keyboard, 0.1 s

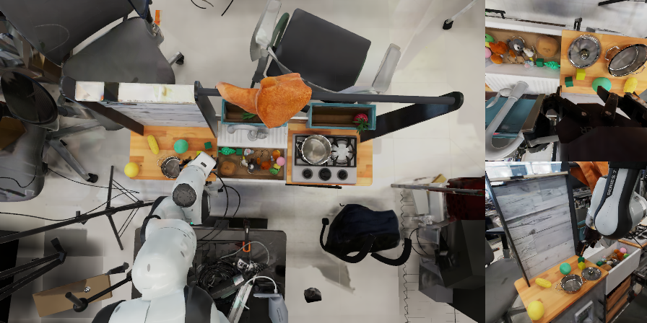R -160 1018 69, 0 92 38, -100 3 -7, 88. Camera 1123, 1 100 5, 100 -1 0

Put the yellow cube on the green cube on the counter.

> a3 f7 s3
